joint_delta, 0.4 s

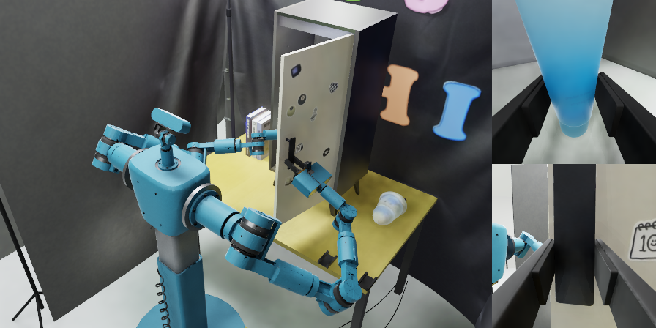R joints 140 -47 41 94 -12 51 -91, 407 -239 492, 1 94 34, 100 -1 0, 30. L joints -144 -113 141 -46 27 28 -57, 811 -81 379, 86 -48 -15, -49 -87 1, 38. Torso joints 201. Base. Camera -770 -1067 1454, 61 55 -56, 67 -74 0

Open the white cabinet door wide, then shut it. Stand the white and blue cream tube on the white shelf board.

R500500500500500500500494 L501499500502505504497528
